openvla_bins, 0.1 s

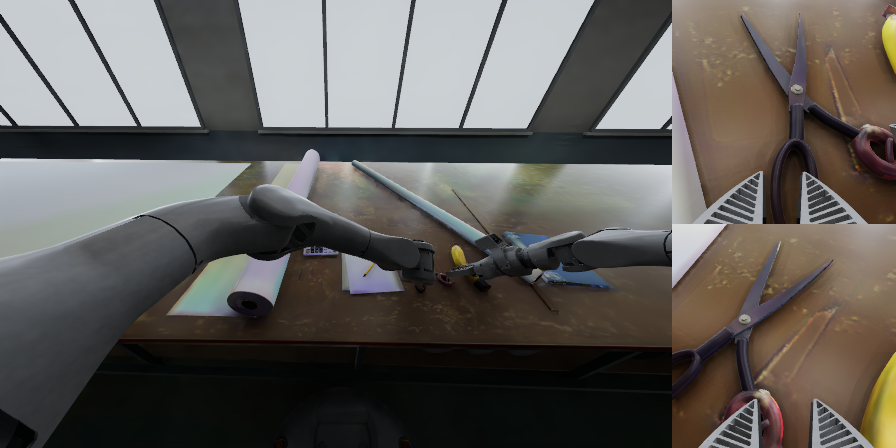R 460 188 755, -32 37 87, 88 -22 42, 37. L 311 205 738, 36 36 86, 92 3 -39, 25. Base. Camera 639, 0 -81 -59

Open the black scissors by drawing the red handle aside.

129 125 125 127 128 128 98 127 125 125 128 128 128 89 128 128 128
